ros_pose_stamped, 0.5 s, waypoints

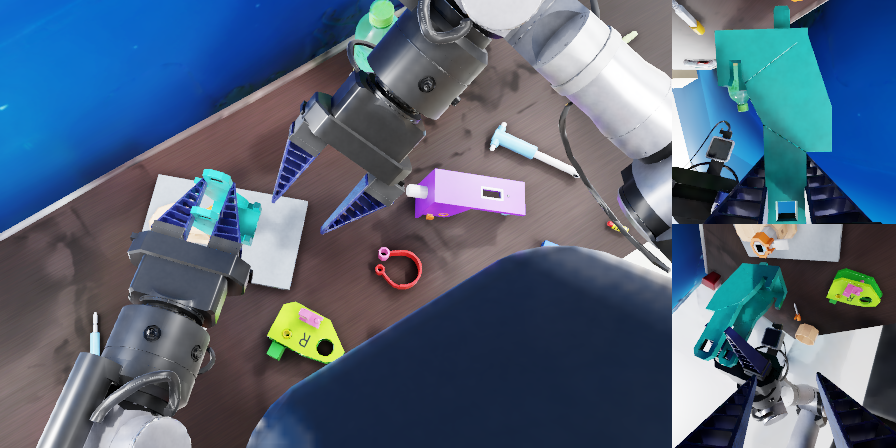R 333 -75 242, -8 78 -62, -74 -47 -48, 61. L 406 -10 223, 69 -68 -26, 72 69 9, 28. Camera 136 6 878, 25 -15 -96, -52 -85 0
right_pose: {position: {x: 0.3327, y: -0.0746, z: 0.2419}, orientation: {x: -0.831, y: 0.349, z: 0.210, w: 0.379}}
right_gripper: {position: 0.0612}
left_pose: {position: {x: 0.4063, y: -0.0103, z: 0.2232}, orientation: {x: 0.338, y: 0.720, z: -0.203, w: 0.571}}
left_gripper: {position: 0.0280}

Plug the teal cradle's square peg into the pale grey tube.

right_pose: {position: {x: 0.3328, y: -0.0745, z: 0.2420}, orientation: {x: -0.831, y: 0.349, z: 0.209, w: 0.379}}
right_gripper: {position: 0.0622}
left_pose: {position: {x: 0.4347, y: -0.0057, z: 0.2174}, orientation: {x: 0.303, y: 0.756, z: -0.204, w: 0.543}}
left_gripper: {position: 0.0000}
